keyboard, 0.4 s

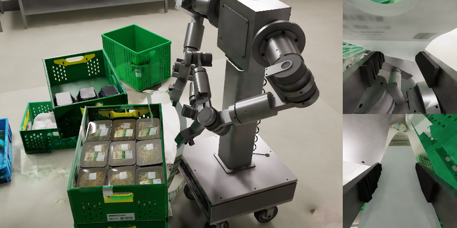R 60 1383 1715, -34 88 33, -75 -3 -66, 47. L 23 1064 1672, -18 95 25, 30 -19 94, 44. Camera 1905, 0 56 83, 100 0 0

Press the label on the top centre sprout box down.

R> r1 x4 L> r1 x7
